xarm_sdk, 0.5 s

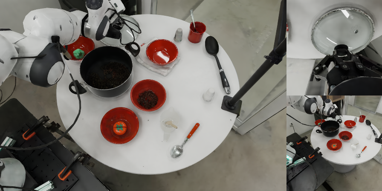R 812 302 54, 49 24 -84, -44 90 0, 45. Camera 248 -368 871, 34 30 -89, 64 -77 -1
arm.set_servo_cartesian([812.3, 301.8, 53.9, -179.9, 32.8, -153.9])
arm.set_gripper_position(436)

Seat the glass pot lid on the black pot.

arm.set_servo_cartesian([812.0, 300.4, 123.6, -179.9, 32.8, -154.0])
arm.set_gripper_position(45)
